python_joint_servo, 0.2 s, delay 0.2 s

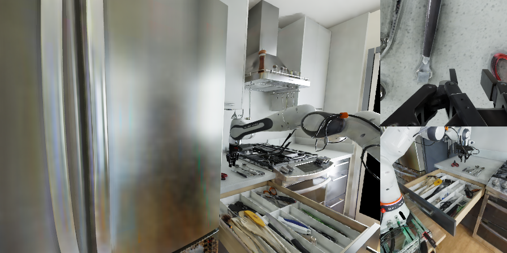R joints -7 48 19 -64 -14 116 -7, 779 73 74, 7 3 -100, -29 96 1, 36. Camera -52 720 450, 93 -35 -9, -35 -94 2
arm.servo_j([-0.125, 0.838, 0.339, -1.123, -0.243, 2.016, -0.117])
arm.gripper.move(0.036)

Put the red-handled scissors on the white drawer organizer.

arm.servo_j([-0.111, 0.833, 0.403, -1.141, -0.249, 2.079, -0.303])
arm.gripper.move(0.041)
